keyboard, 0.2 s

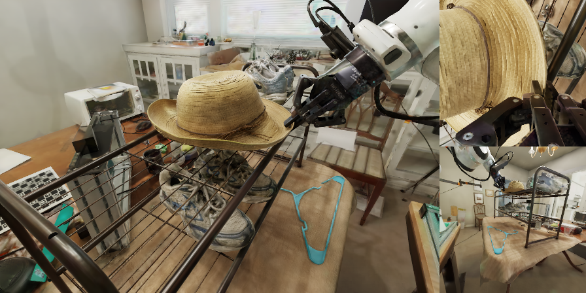R 150 198 416, -66 74 14, 73 67 -15, 7. Camera 550, -1 52 86, 100 2 0

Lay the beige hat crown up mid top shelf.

> d3 f5 w6 x7
